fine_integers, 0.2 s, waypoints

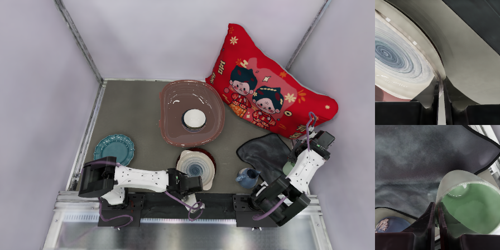R 175 -473 128, 38 -25 -89, -58 -82 -2, 5. L 89 35 54, 21 -20 -96, -60 75 -28, 5. Camera -141 22 977, 50 -1 -87, 1 -100 2
17467,-47265,12804,28004,-8946,6828,489,8878,3517,5389,-9896,28126,-3872,511

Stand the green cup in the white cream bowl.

17713,-47563,14528,27818,-8879,7134,0,8652,2262,8673,-10153,27785,-5056,0
